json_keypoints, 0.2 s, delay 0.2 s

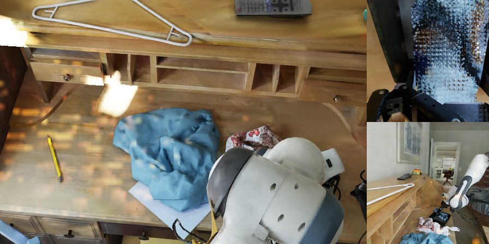R 552 -188 71, 45 -15 -88, 21 98 -6, 81. Camera -188 -26 1352, 54 14 -83, 26 -97 0
{"arm": {"points": [498.0, -169.6, 176.1, 541.5, -237.0, 73.7, 562.8, -138.9, 67.6]}}

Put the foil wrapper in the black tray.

{"arm": {"points": [501.9, -169.6, 141.8, 546.6, -216.7, 36.5, 558.3, -157.9, 32.3]}}
